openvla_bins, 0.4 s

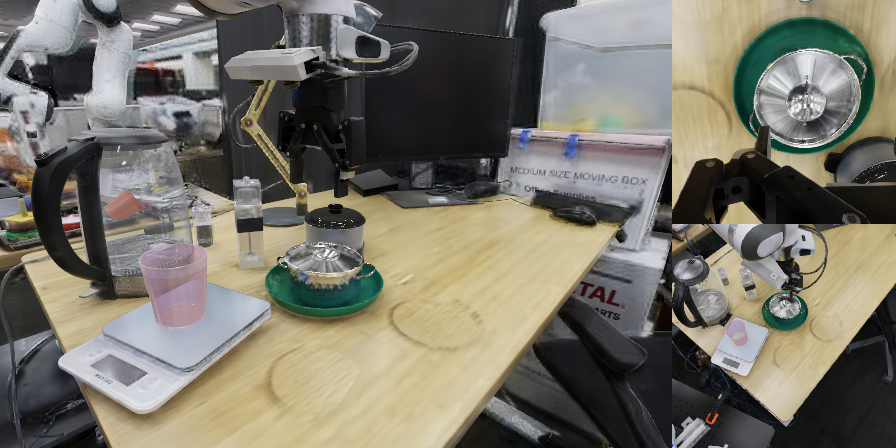R -26 -48 523, -3 93 36, -71 -27 65, 89. Camera 290, 3 -95 -32

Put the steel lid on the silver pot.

128 129 128 128 128 128 255
